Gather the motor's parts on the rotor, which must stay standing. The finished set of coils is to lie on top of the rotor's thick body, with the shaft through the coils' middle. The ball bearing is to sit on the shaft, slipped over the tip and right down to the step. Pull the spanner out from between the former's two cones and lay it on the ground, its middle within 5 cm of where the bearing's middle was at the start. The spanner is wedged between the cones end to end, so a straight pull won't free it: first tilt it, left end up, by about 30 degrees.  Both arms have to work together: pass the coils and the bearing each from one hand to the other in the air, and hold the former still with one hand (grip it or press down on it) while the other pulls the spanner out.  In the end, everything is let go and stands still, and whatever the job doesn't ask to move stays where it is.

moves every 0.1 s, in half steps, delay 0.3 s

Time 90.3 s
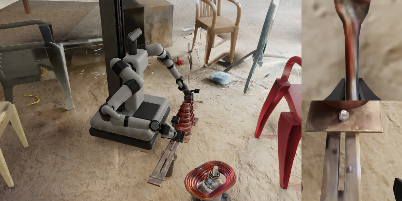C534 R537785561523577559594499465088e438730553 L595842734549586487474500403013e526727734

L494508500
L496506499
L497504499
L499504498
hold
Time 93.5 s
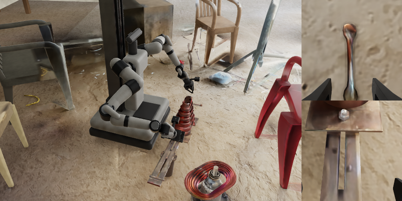C534 R537785561523577559594499465088e438730552 L593812735549586486473500404039e523698744

hold
hold
hold
hold
hold
hold
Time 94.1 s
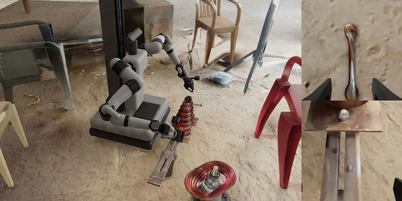C534 R537785561523577559594499465088e438730552 L592811735549586486473500404039e522697744

hold
hold
hold
hold
hold
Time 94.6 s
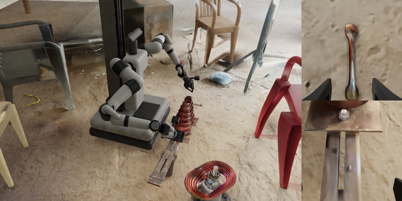C534 R537785561523577559594499465088e438730552 L592811735549586487474500404039e522696744

hold
hold
hold
hold
hold
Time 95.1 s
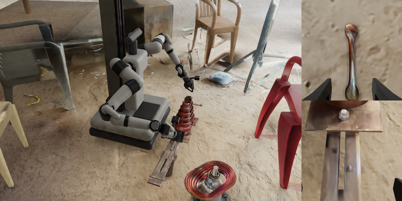C534 R537785561523577559594499465088e438730552 L592811735549586487474500404039e522696744

hold
hold
hold
hold
hold
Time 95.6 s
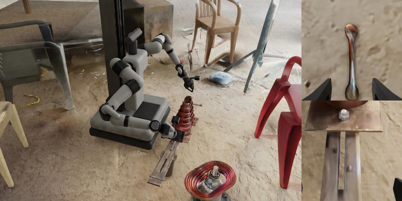C534 R537785561523577559594499465088e438730552 L592811735549586487474500404039e522696744

done
